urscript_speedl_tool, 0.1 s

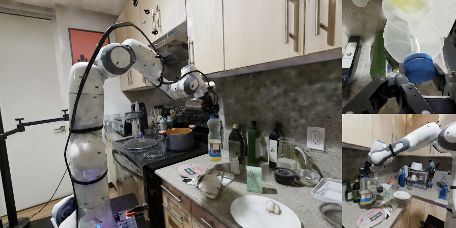R 255 137 1024, 47 83 30, -52 -1 85, 42. Camera 411, -1 11 99, 100 6 0

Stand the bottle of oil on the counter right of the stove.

speedl(in_tool([0.032, -0.002, 0.083, -0.01, -0.03, -0.05]), a=5)
rq_move(249)
